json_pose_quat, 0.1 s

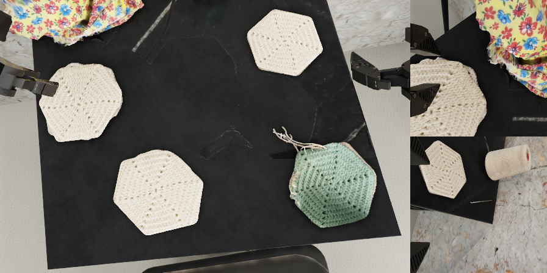R 484 -342 136, 78 23 -58, 28 -96 -1, 108. L 555 328 49, 26 -19 -95, -60 -80 0, 44. Camera 136 -19 853, 29 2 -96, -14 -99 -6
{"right": {"position": [0.484, -0.342, 0.136], "rotation": [0.068, -0.880, -0.125, -0.453], "gripper": 0.108}, "left": {"position": [0.555, 0.328, 0.049], "rotation": [0.051, 0.935, -0.314, 0.157], "gripper": 0.044}}

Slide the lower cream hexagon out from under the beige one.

{"left": {"position": [0.562, 0.331, 0.047], "rotation": [0.052, 0.937, -0.305, 0.163]}}
